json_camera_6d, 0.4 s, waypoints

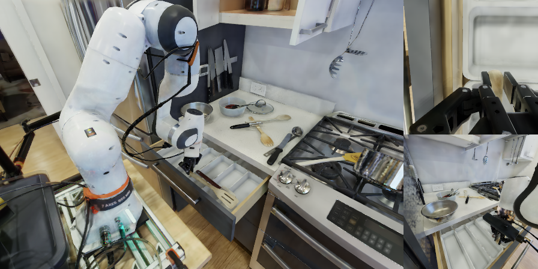R -62 185 996, -11 81 58, 71 -35 62, 22. Camera 637, -2 -82 -58
{"arm": {"position": [-0.062, 0.185, 0.996], "rotation": [-0.701, -0.475, 0.532, 0.705, -0.349, 0.617], "gripper": 0.022}}

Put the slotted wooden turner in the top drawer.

{"arm": {"position": [-0.058, 0.188, 1.007], "rotation": [-0.688, -0.481, 0.544, 0.720, -0.353, 0.597], "gripper": 0.000}}
